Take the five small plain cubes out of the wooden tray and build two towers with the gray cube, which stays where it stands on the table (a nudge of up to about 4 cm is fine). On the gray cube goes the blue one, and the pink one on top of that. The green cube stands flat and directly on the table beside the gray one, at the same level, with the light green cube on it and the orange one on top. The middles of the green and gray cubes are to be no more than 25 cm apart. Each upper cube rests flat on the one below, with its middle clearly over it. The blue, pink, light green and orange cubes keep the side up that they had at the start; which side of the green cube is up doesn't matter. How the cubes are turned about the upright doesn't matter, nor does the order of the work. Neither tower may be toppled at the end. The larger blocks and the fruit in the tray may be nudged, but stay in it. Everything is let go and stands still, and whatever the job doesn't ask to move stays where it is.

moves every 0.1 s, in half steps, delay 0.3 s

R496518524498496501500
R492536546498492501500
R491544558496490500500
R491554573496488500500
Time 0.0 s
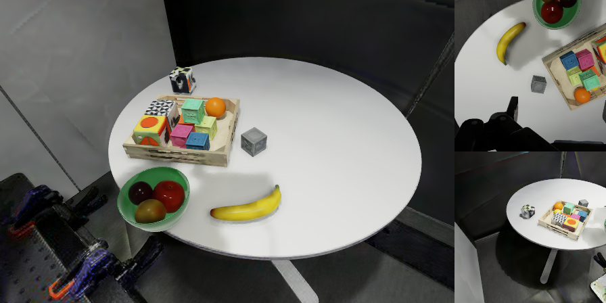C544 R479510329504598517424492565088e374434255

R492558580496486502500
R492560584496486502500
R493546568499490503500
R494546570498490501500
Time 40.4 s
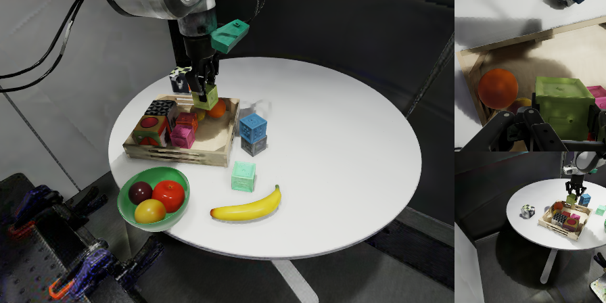C544 R480588396504600500452502412048e423459313

R514490406500558509490
R515494408502558508490
R517496412504556507490
R518496413504556505490
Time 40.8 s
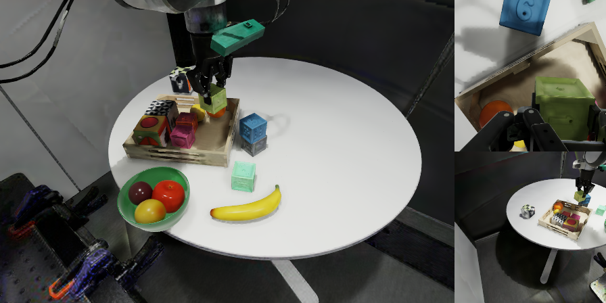C544 R486585383503600499429501429048e421454308

R519496417504556505490
R520496419506556504490
R521498421506556504490
R523500420506558504490
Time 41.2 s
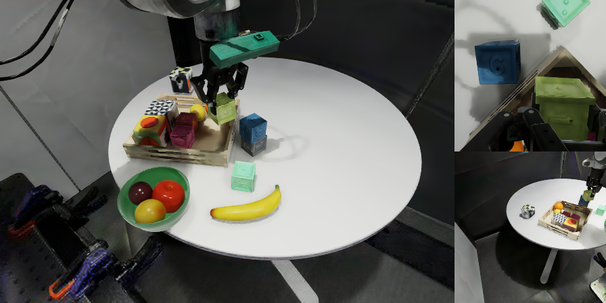C544 R492585370502600497412500452048e421452304

R521506421505558502490
R522512422505558502490
R510512448505540502490
R504522458507536501490
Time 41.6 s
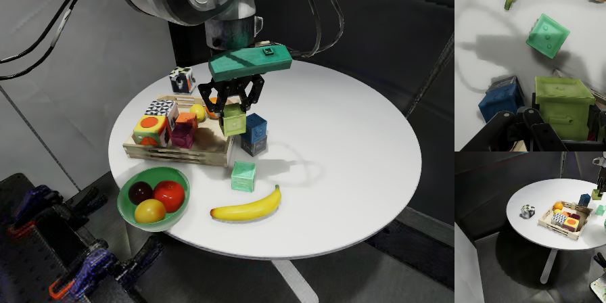C544 R498585357501600497402500478048e421450301

R502528468508536503490
R503534470506536504490
R502528477505526502490
R502534486505522502490
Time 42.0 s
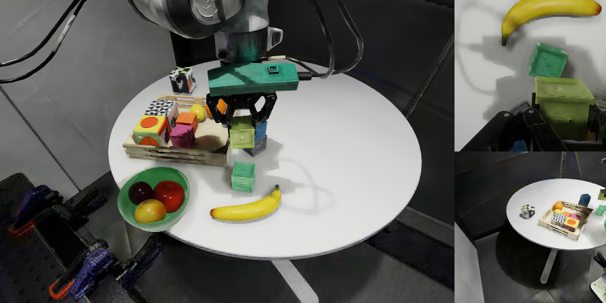C544 R501587349501600497400501499048e422450300

R499538494505520502490
R498540496505520502490
R498540496505518502490
R498536496505516502490
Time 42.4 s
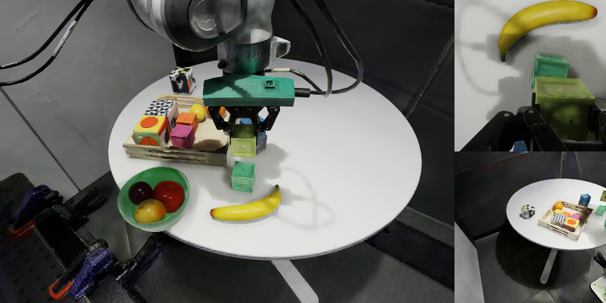C544 R502590346501600498401501512048e423451300

R498534496504516503490
R497534499504516503490
R497530499505514502490
R499526503505510502490
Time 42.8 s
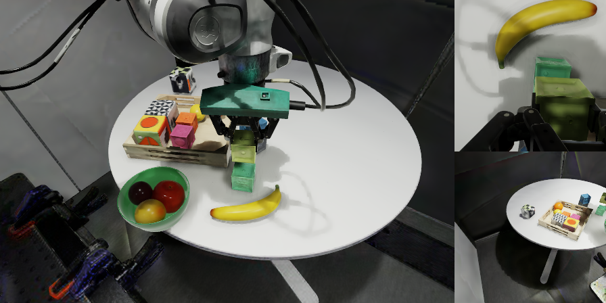C544 R502593345501600498402501518048e424452301

R499520503505508502490
R497516504504506503490
R497514504
R497514504
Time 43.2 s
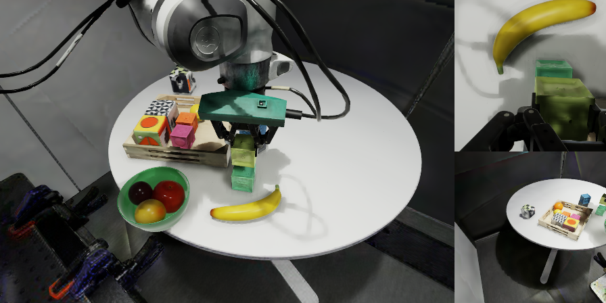C544 R503596345501600498403501522048e425453301

R497514504
R499512503
R499510503
R501504502
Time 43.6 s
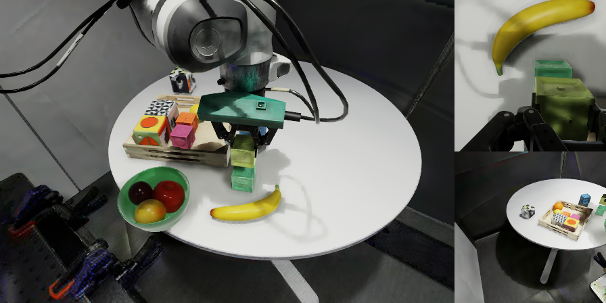C544 R502596345500600499403500525048e426454301

hold
hold
hold
hold
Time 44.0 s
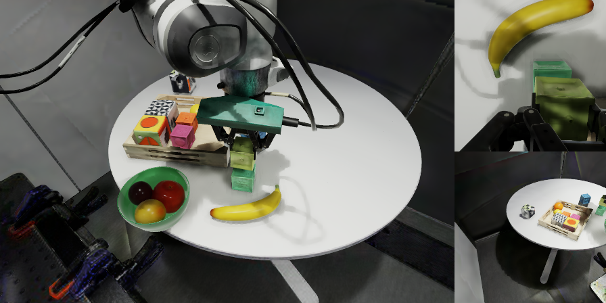C544 R502598345500600499403500526048e426454302

hold
hold
hold
hold
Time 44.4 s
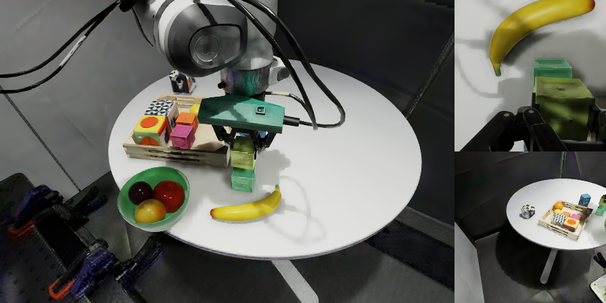C544 R502597345500600500403500525048e426454302

R504516500
R510532502
R510542502
R510548502
R508544503
R506536504
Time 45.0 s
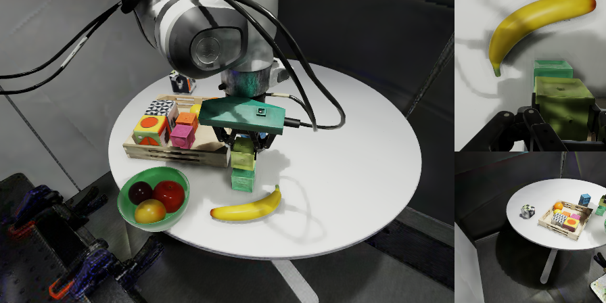C544 R503599345499600499403500524048e427456303

R504522503502500499523
R501510502502500499523
R498504501502500499523
R495502498502500499516
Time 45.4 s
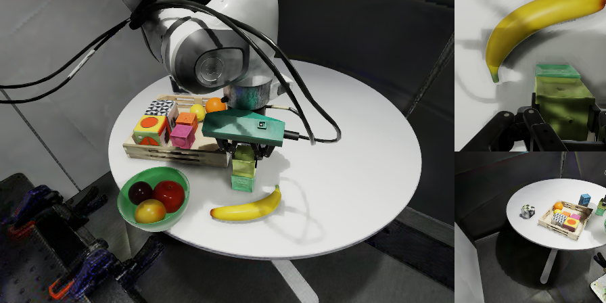C544 R503605345499600499403500524048e430458304

R494466496502500499507
R491430495
R472406520500500500492
R447394542498500501492
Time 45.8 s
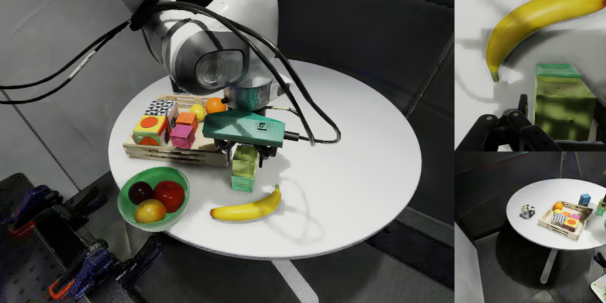C544 R503605345500600499403500524071e429458304

R424418559497500504494
R413446567
R413472563495502503500
R418488556495504503500
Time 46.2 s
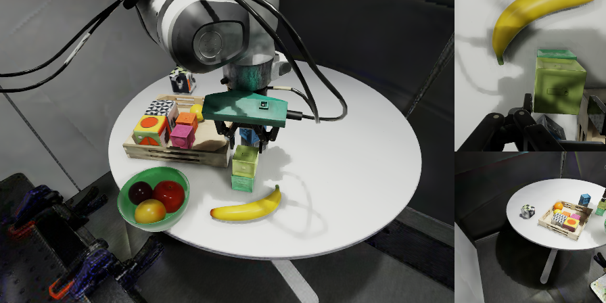C544 R502593352501600502403501523063e425454303

R424494553492504502500
R429492550492504502500
R431492554491504500500
R432492556491504500500
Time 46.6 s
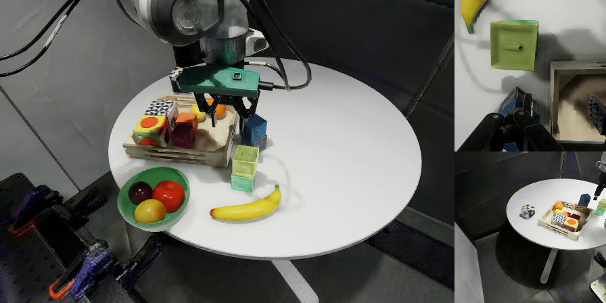C544 R490590366500600503402499522063e419452306

R437490558493504499500
R440492559493502499500
R443492561491502500500
R445496560491504500500
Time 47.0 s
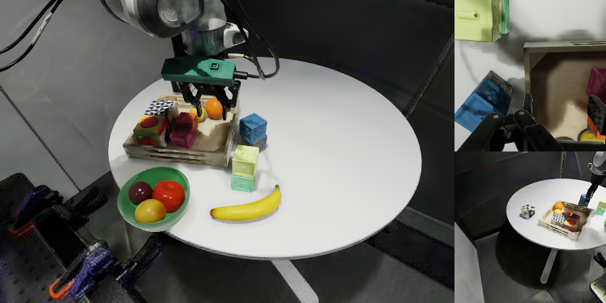C544 R481590376500600503402499522063e416452308

R447500564490504498500
R448508563490504498500
R453512559490504498500
R467512541490504498500
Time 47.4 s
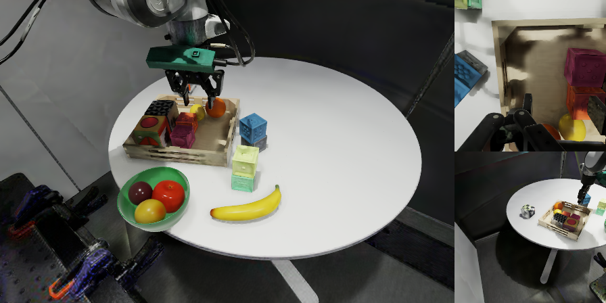C544 R472589387499600504402498521063e413452312

R476518532490504498500
R482522522490504498500
R486524518492504497500
R487524515492502497500
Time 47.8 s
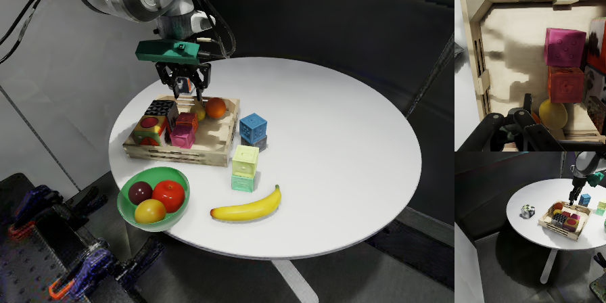C544 R464590396499600503402498521063e412454316

R491520513492502497500
R493516512492502497500
R494514510492504497500
R494514510491504495500
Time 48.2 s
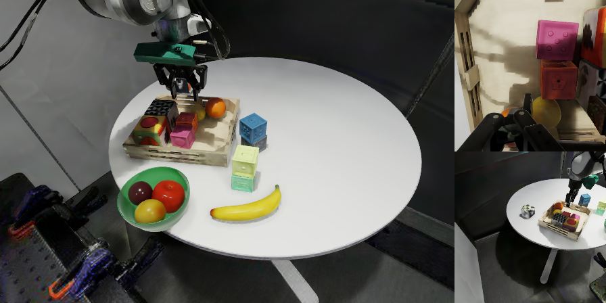C544 R462593399498600503402497521063e412456318

R491514509491504495500
R492512506493504495500
R496510502494504496500
R501506497494504496500
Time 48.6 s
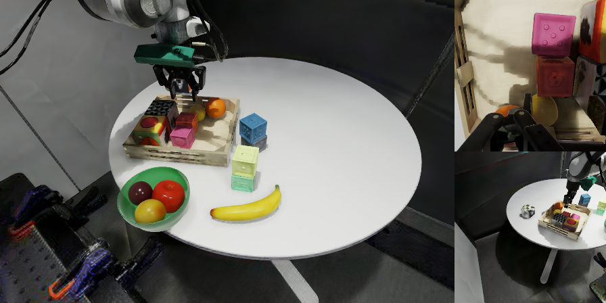C544 R461594402498600503402498521063e412458320

R505504496494504496500
R505504496494504496500
R504504494494504496500
R502504495494502496500
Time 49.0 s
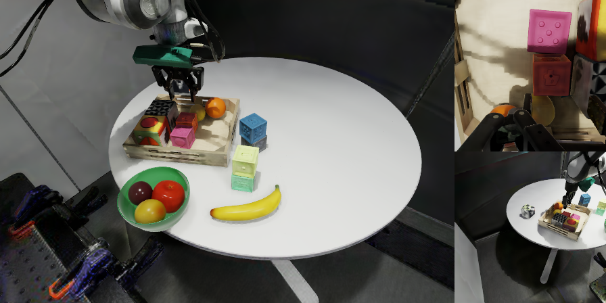C544 R460595402498600503402498521063e412458321

R500502496
hold
hold
hold
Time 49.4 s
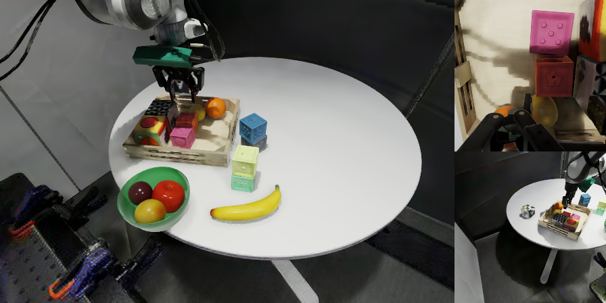C544 R460596402500600500403500522063e412459321

hold
hold
hold
hold
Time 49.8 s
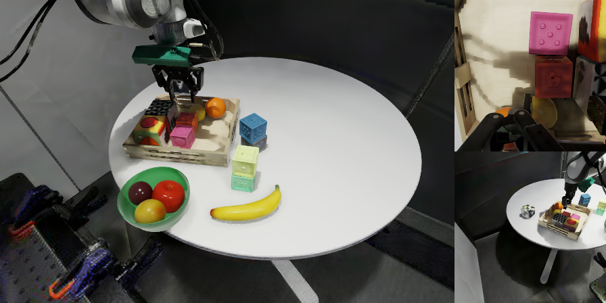C544 R460596402500600500403500523063e412459321

hold
hold
R501524506500494500500
R503548512500486500500
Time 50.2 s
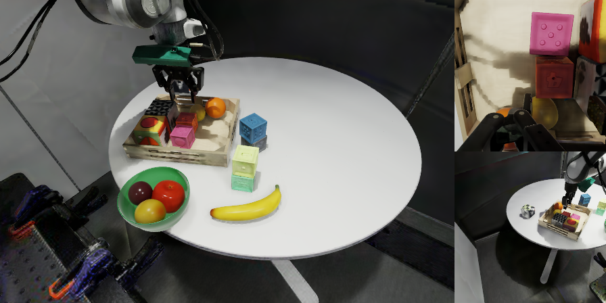C544 R460596402500600499403500522063e412460322

R504566513500488500500
R504574513503490501500
R505564515504492500500
R506554517506492499500
R506542517506494499500
R505534515506494499500
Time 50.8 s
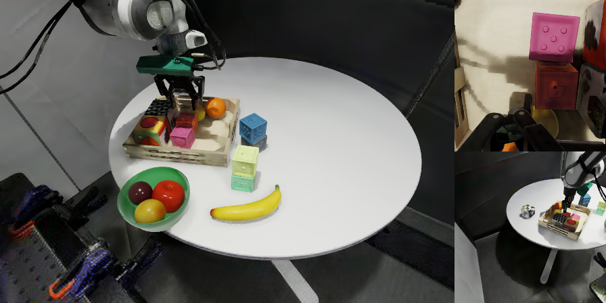C544 R460605401499600497402500520063e414464325

R504528513508494498500
R504524513508494498500
R504520513508494498500
R503518510506496499500
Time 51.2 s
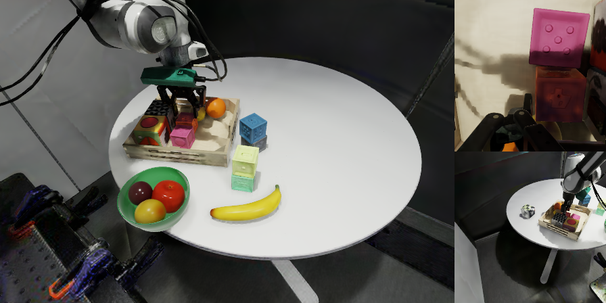C544 R460611402499600496402500519063e415467327

R501516506506496499500
R500516504506496499500
R501512506508496498500
R501508506508496498500
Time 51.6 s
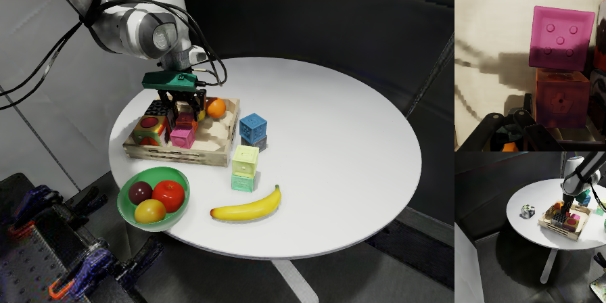C544 R460613401499600496402500519063e416469328

R501506506506496499500
R500504504506496499500
R500504504506496499500
R500504504506496499500
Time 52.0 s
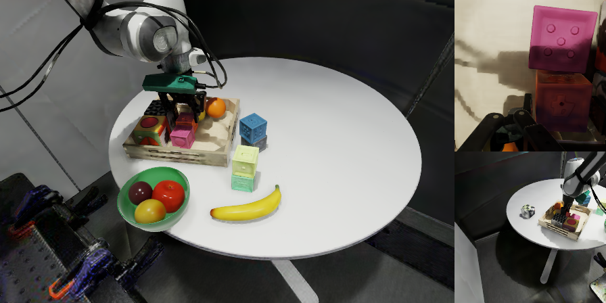C544 R460614401500600497402500519063e416470329

R499504503504496500500
hold
hold
hold
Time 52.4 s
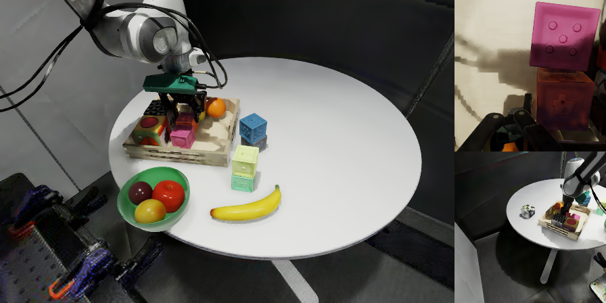C544 R460614402500600498402501518063e416470329

hold
hold
R498498501501500502460
R498496501501500502460
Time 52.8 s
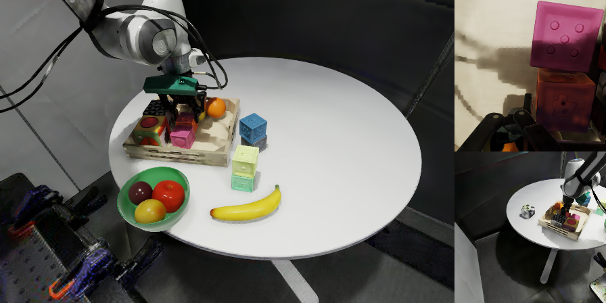C544 R460615402501600499401501517063e416470329

R498498501501500502460
R498498501500502500460
R496466495500502500460
R494436492500502500460
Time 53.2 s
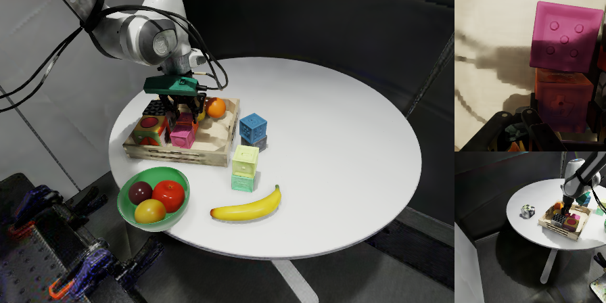C544 R460615402500600499401500516048e416469328

R494392492500502500460
R494356487
R504338471
R515334457497504504490
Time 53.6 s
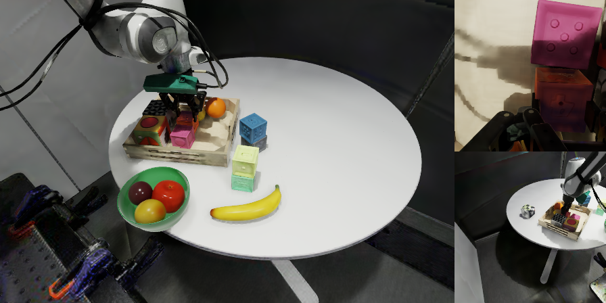C544 R461611403501600501401501516048e415466326

R528368435495504504490
R536406418495504504490
R538436410495504503490
R540462405495504503490
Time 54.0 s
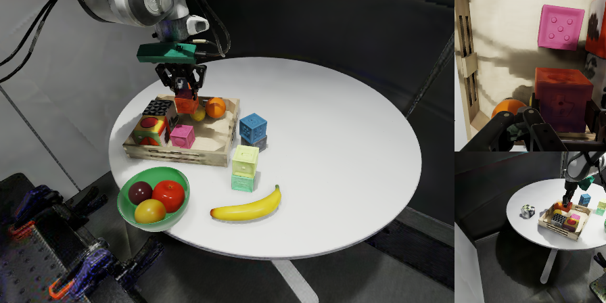C544 R464589402501600502402501517048e412457318

R543474406495504503490
R544480407495504504490
R545480409
R547478410
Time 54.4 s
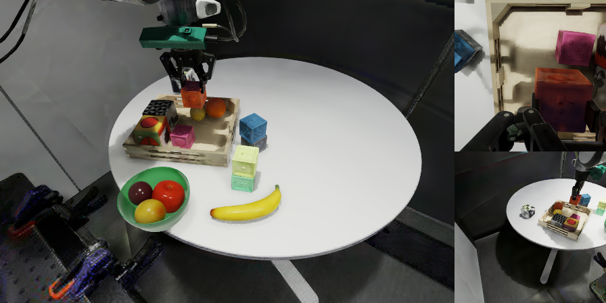C544 R473583390501600501402501519048e412451311

R546478413
R546476413498504501490
R547476415
R545478415
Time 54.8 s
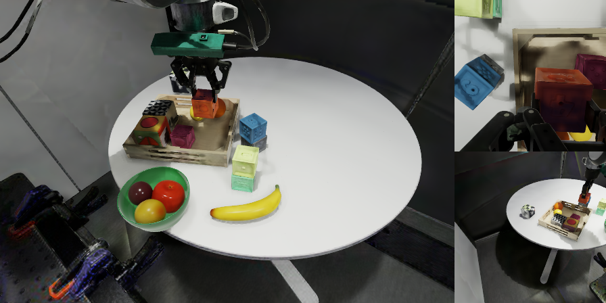C544 R482582377500600500402500520048e414449306

R546478417501504502490
R547480419
R545480424
R533482444
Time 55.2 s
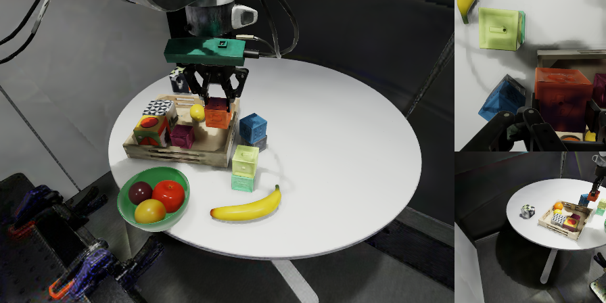C544 R490581365500600500402501522048e415448302

R525486455
R517492463500502500490
R516494465
R515494468
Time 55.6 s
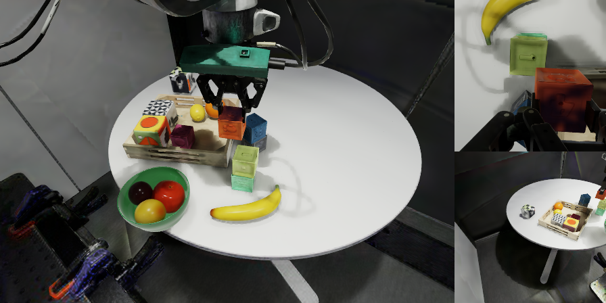C544 R498580354500600500403500522048e417447299

R515494472
R514496478500502500490
R513496480
R512496483
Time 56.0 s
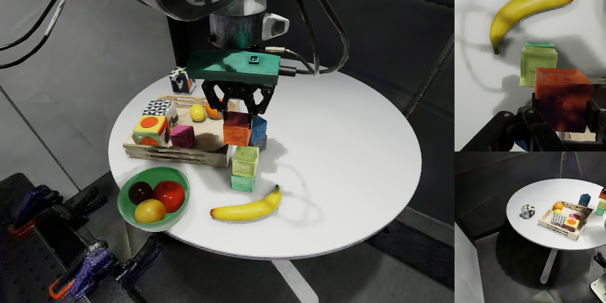C544 R500581350500600499403500523048e418447298

R514498482
R513498485
R510498488
R508498494
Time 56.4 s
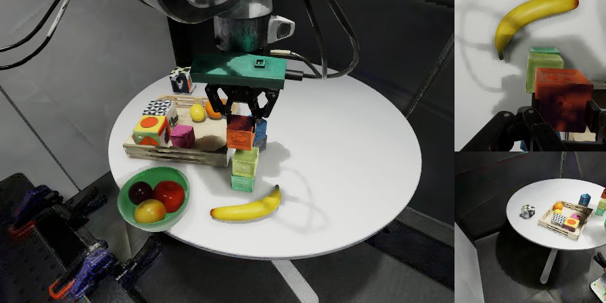C544 R501581348500600499403500523048e418447298

R505498497
R505498497
R504498498
hold
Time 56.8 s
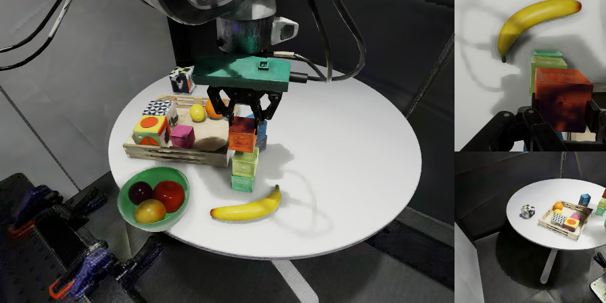C544 R502581346500600499403500523048e419447297

hold
R500500504
R500500504
hold
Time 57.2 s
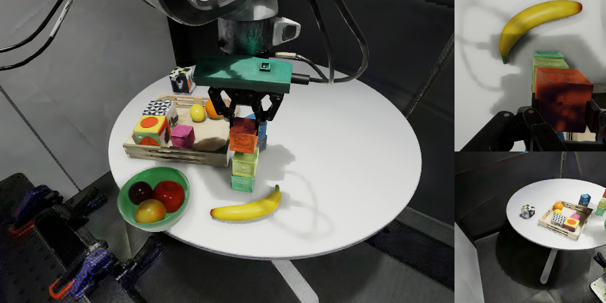C544 R503581346500600500403500524048e419447297

hold
hold
hold
hold
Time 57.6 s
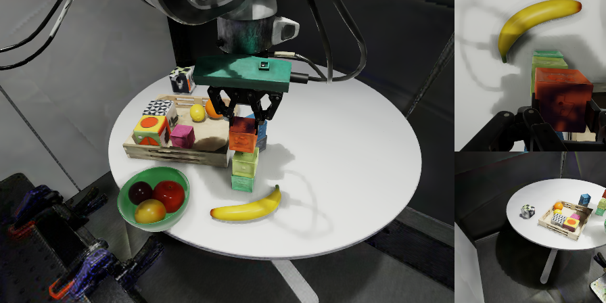C544 R502581346500600499403500523048e419448298

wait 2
R511520508
R520538514
R520550513
R516554510
R510546506
R505536506
R503520505501500502523
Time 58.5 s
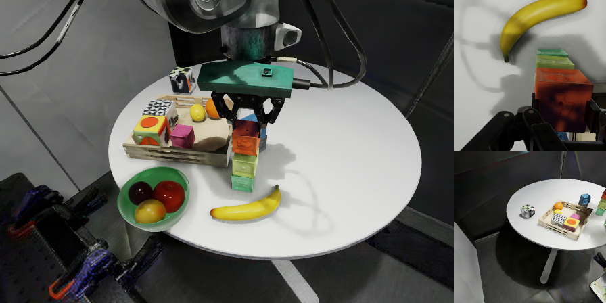C544 R504585347500600499403501524048e421450299

R500508504501500502523
R496504502503500501523
R493502499501500502516
R487464502501500502507
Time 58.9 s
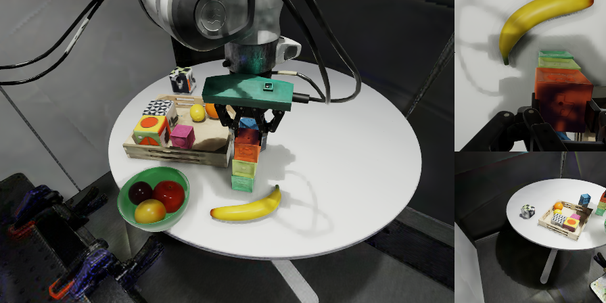C544 R505589347500600499403500524055e423452301

R482426504
R462420518501518502500
R441426529499534503500
R423448538497548504506
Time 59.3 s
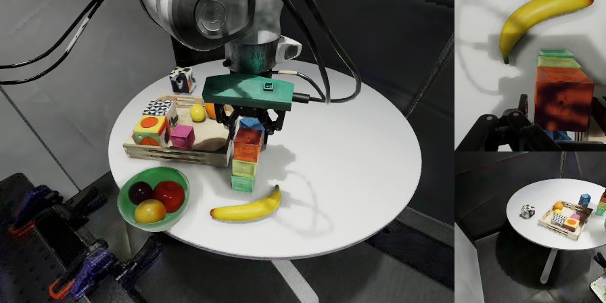C544 R505587348501600500403501524071e422451301

R412472539497554504506
R410488535495556504500
R415494531495558504500
R418494529495560504500
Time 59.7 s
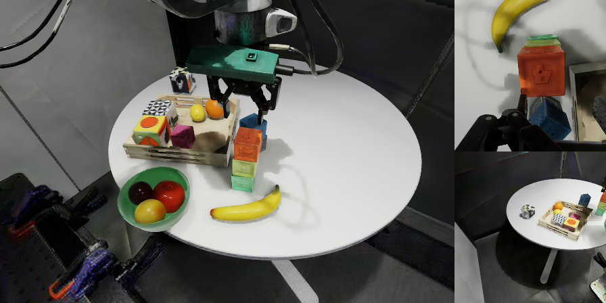C544 R499579356502600502409501541077e417448300

R421492530497560504500
R421492530497560504500
R422492532497560504500
R422492532496560502500
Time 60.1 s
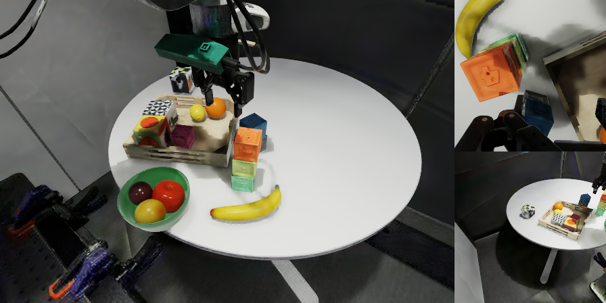C544 R488579365501600501426500568077e412446303

R425494532498560501500
R425496532498560501500
R425498532498560501500
R426504532498560501500
